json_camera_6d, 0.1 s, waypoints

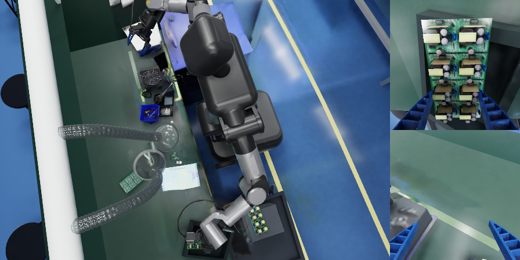R -373 -503 1363, -56 70 44, -72 -68 15, 102. L 58 604 1185, -8 57 82, 0 -82 57, 62. Camera 1385, 0 -23 -97
{"right": {"position": [-0.373, -0.503, 1.363], "rotation": [-0.404, 0.235, -0.884, -0.721, -0.677, 0.149], "gripper": 0.102}, "left": {"position": [0.058, 0.604, 1.185], "rotation": [-0.997, -0.044, -0.067, -0.002, -0.821, 0.570], "gripper": 0.062}}

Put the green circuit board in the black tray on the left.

{"right": {"position": [-0.373, -0.503, 1.363], "rotation": [-0.404, 0.235, -0.884, -0.721, -0.677, 0.149], "gripper": 0.102}, "left": {"position": [0.093, 0.637, 1.180], "rotation": [-0.994, -0.106, 0.029, 0.101, -0.777, 0.622], "gripper": 0.021}}
